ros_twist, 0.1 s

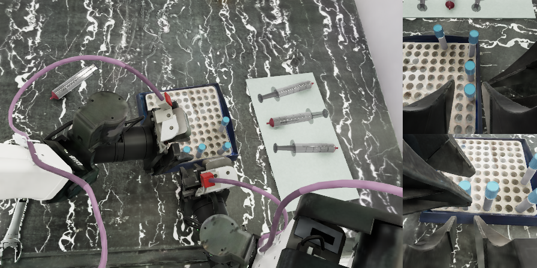R 243 -56 46, 94 30 -17, 30 -95 -2, 24. L 276 -45 78, 25 -93 -28, -97 -25 -2, 36. Camera 23 15 703, 41 -13 -90, 1 -99 14

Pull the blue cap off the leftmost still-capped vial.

right_twist: {linear: {x: 0.000, y: 0.000, z: 0.000}, angular: {x: 0.00, y: 0.00, z: 0.00}}
right_gripper: {position: 0.023}
left_twist: {linear: {x: 0.003, y: 0.000, z: 0.004}, angular: {x: 0.00, y: 0.00, z: 0.00}}
left_gripper: {position: 0.035}
